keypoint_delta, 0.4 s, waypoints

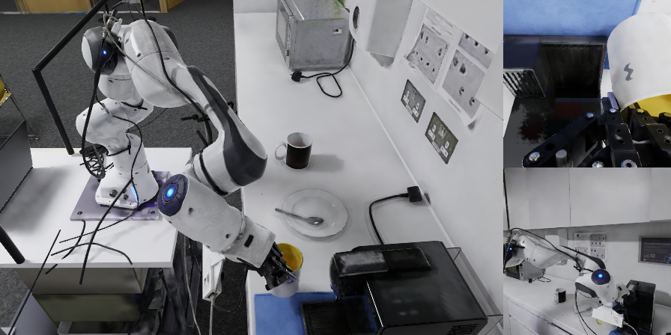R 80 672 417, 61 79 5, -10 1 99, 9. Camera 819, 0 66 75, 100 0 0

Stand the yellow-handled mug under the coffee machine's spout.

R497502452499499505502499487
